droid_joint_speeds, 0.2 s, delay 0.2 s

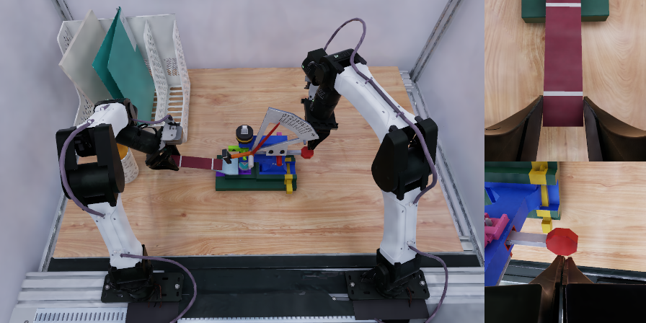R joints 22 118 114 -83 -7 23, 335 -133 154, 1 13 -99, -2 -99 -13, 0. L joints 8 110 77 -67 52 105, 334 239 77, 0 -79 -61, -100 3 -3, 35. Camera -200 51 920, 53 0 -85, -1 -100 -1

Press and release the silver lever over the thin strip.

[0.00, 0.00, 0.00, 0.00, 0.00, 0.00, 1.00, -0.02, -0.01, -0.01, 0.02, -0.01, -0.03, 1.00]
